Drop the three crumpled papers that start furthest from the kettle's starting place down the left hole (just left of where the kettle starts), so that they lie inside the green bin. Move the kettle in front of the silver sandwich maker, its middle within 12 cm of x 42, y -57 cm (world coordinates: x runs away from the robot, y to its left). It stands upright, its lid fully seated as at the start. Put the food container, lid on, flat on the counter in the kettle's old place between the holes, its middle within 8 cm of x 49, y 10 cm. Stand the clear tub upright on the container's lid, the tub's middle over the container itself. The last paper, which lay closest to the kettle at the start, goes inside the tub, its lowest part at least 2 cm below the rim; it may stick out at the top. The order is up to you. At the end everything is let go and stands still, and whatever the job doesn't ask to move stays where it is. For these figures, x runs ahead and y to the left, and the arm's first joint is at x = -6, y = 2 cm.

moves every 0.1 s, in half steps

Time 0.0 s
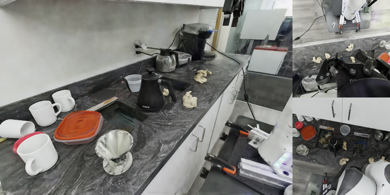C529 R589513419494599489426488433088e649456321

R511526540500506500500
R522550578500514500500
R534578624502536498500
R546598653503554494500
R550606666503574492500
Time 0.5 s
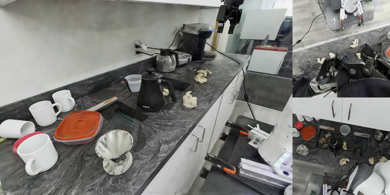C529 R592523434490599492416488448088e643453328

R550604668503588490500
R547596666501596490500
R541586665501600490500
R537580664501602492500
R537578664499604492500
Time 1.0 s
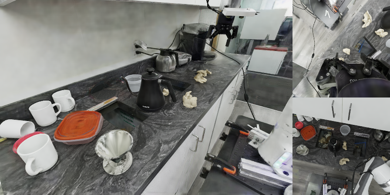C529 R600540459493600499400493498088e630450345

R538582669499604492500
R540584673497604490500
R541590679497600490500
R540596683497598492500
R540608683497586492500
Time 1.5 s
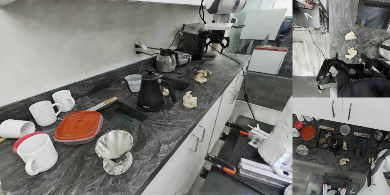C529 R608558489497600501423498563088e614457373

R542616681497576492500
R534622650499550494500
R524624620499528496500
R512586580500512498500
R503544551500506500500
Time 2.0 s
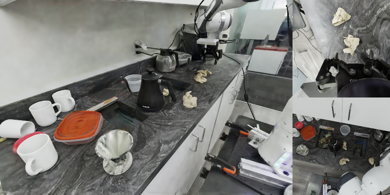C529 R614579509501600499441502581088e605473396

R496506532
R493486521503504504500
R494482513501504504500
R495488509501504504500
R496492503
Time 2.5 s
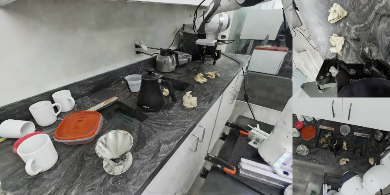C529 R614580513502600501442501582088e605476399

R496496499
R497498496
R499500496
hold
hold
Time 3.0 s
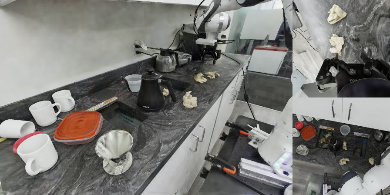C529 R613580513501600500443500582088e605476399

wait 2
R529494466
R558488431
R567488418500502500500
R568488416
R545490437
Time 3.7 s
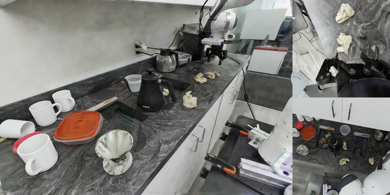C529 R622579505499600498446501584088e608471395

R524494457504494499500
R511498475504494497500
R508500485504492497500
R508502489505492495500
R507500491505492495500
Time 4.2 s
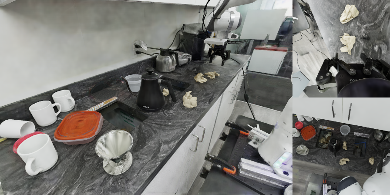C529 R623579501499600499445500584088e609468391

R505500493503494496500
R503496494
R504496497
R506496499
R504500501
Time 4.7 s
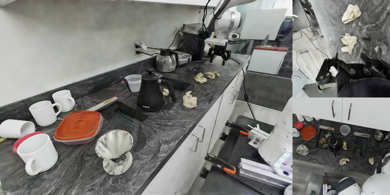C529 R624578500500600500443500582088e609467390

hold
hold
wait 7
R502534502
R502568502
R500594502
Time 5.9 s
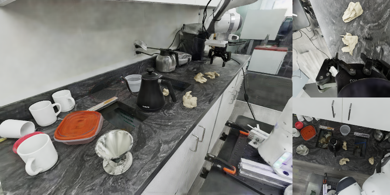C529 R625582500501600500443501582088e609468391

R496608501
R494600503
R493584505
R495552507
R495526507501502506500
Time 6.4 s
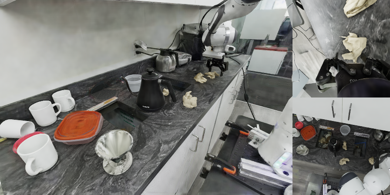C529 R624597499503600499443503582088e606474397

R495510507501502506500
R495502509503502506500
R495500509503502506460
R493500507501502506460
R495500505501500506460
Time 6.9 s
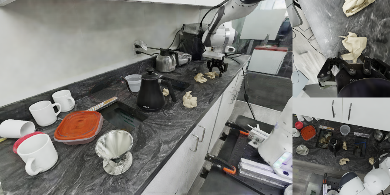C529 R624599500502600500444501583072e606475397

R496500503501500504460
R497498504499500504460
R496498501500500502460
R496498499500500500460
R498500498500500500460
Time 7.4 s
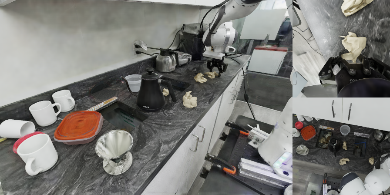C529 R624598501500600500444500583066e607475398

hold
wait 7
R499456494
R497412490
R485368464498494500490
R473340434496488497490
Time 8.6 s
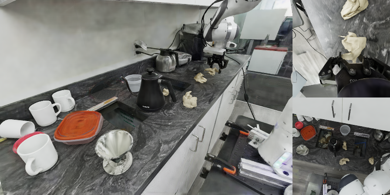C529 R623592501499600501443499582066e608472395

R450348392496480497490
R434368360496472497490
R417400334496466499490
R411422321498460500490
R407438316498456500490
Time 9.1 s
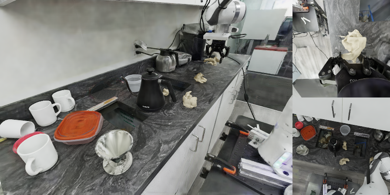C529 R609567480500600500426500567066e615455369

R403448318498452500490
R399454321500450500490
R398458327500446498490
R397464331502444498490
R397468337502442498490
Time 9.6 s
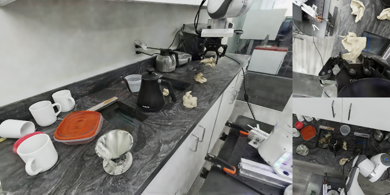C529 R587560450499600499408500538066e628450347

R398472343502438498490
R397474347502436498490
R396478355502434498490
R393482361503434496490
R389486366503436496490
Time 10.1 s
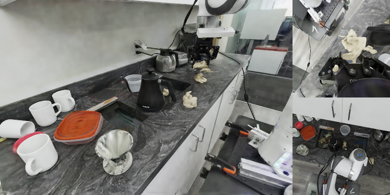C529 R564556422499600500400499498066e637451335

R384488370502436498490
R377492375500438498490
R373494378498440500490
R366500385498442498490
R357504394498444498490
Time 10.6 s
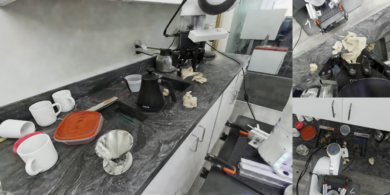C529 R540555397499600501409500459066e636451335

R343512408498446498490
R331520417498448498490
R321530432498452498490
R312540441499456496490
R306552460499462496490
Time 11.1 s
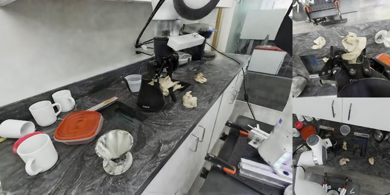C529 R513558379499600501426500432066e620450341

R302564474499468496490
R304584504497480496490
R308598529496488497490
R330618564498496498490
R349632587
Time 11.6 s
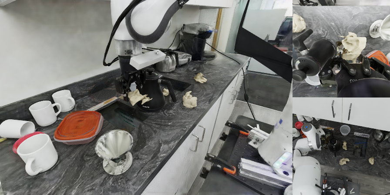C529 R483572379499600500434499425066e591456350

R388632584
R421628576
R449588552
R466550532
R475516519
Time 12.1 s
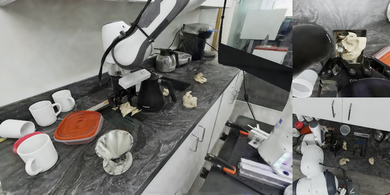C529 R473590388500600499434500425066e574467357

R482500514
R486498512502498500522
R490502511502498498522
R495506509500498498522
R497508508500500498516
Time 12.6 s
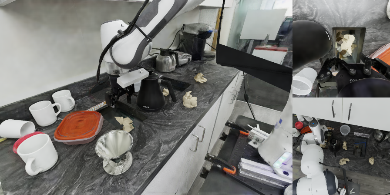C529 R471589389499600500434499424085e573468357

R499508506500500498508
R502504502
hold
hold
hold
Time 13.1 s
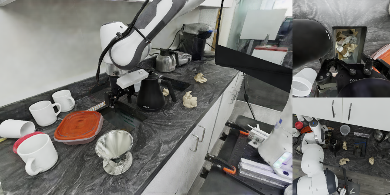C529 R471590390500600500434500425088e572469358

hold
hold
hold
hold
hold
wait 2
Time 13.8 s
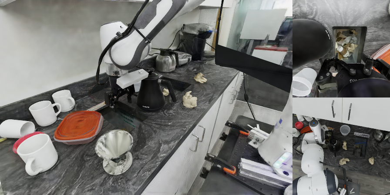C529 R471590390500600500434500425088e573468357

R515462480502498500461
R527426461502496500461
R550384442502490500463
R574356429502484502473
R601346435501478504482
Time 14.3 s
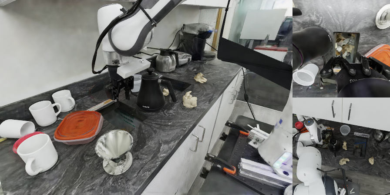C529 R475575383500600501439500421054e581462353

R622346448503476504491
R644364477503474504500
R656378499501472504500
R662406538501472504500
R662428570499474504500
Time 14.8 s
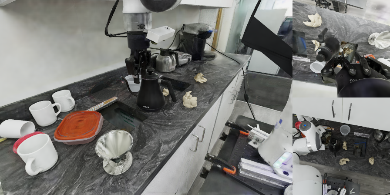C529 R497550383499600502454502411049e607451346

R646458602499478504500
R629482620499480504500
R591508603499488504500
R560526583500492502500
R526526546
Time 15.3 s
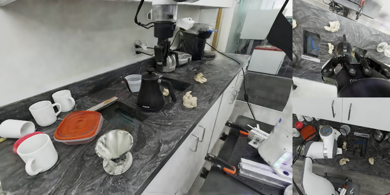C529 R518547402498600501462500408049e620449344

R505520521
R493512509
R489510507
R489508509
R489508509
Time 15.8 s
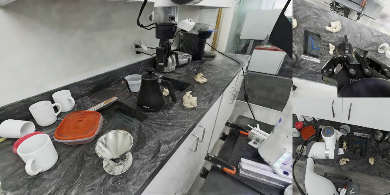C529 R519548403498600501462500407049e620449344

R491508507
R495506505
R497504504
hold
hold
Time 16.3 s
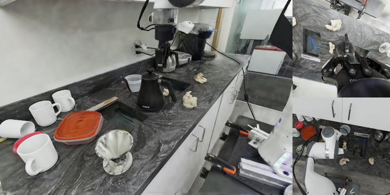C529 R518549404497600502463501407049e619449345

hold
hold
hold
hold
R502534498
R502570498
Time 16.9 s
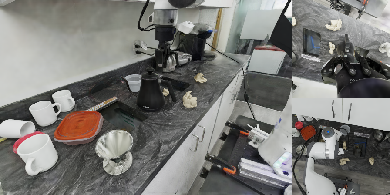C529 R518551404497600502463501407049e619449345

R500596498
R496608501
R489594505
R483578508
R485546506
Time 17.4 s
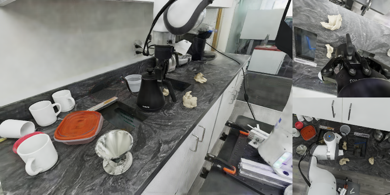C529 R517567405497600503463501407049e612450348

R490524503
R494506501
R494496499
R494494499498502502460
R494494499498502502460
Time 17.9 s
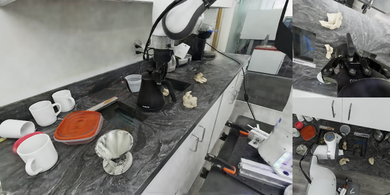C529 R516570405498600503463502407042e610451349

R496496499498502502460
R496496497498502502463
R498498498498502502472
R498498498498502502480
R498498498498502502480
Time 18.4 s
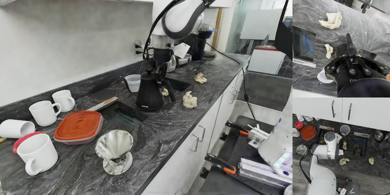C529 R516570405497600502462501407020e610450349

R498498498498500500480
R498478498
R500458498
R500430498
R500406500
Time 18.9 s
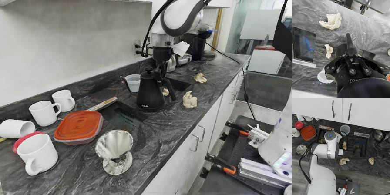C529 R516567405498600501462500407020e610450349

R498414500
R500430500
R502454498
R503470496
R502476498
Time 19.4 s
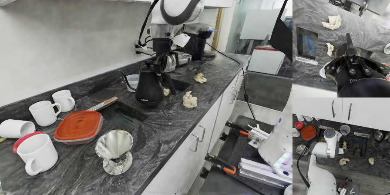C529 R516561405497600501462500407020e613450348

R502476498
R500476498
R500480498
R500486498
R502494500
